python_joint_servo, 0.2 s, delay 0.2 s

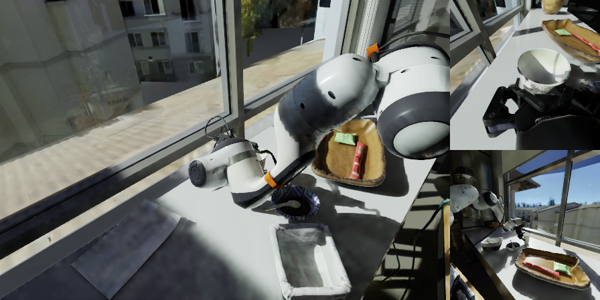R joints 21 60 -16 -78 -47 112 -49, 684 -94 51, -3 -85 -53, -100 3 0, 88. Camera 333 566 645, 48 -67 -56, -83 -55 -7
arm.servo_j([0.359, 1.053, -0.283, -1.360, -0.820, 1.958, -0.853])
arm.gripper.move(0.088)

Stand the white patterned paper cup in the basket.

arm.servo_j([0.360, 1.066, -0.283, -1.344, -0.816, 1.945, -0.847])
arm.gripper.move(0.078)
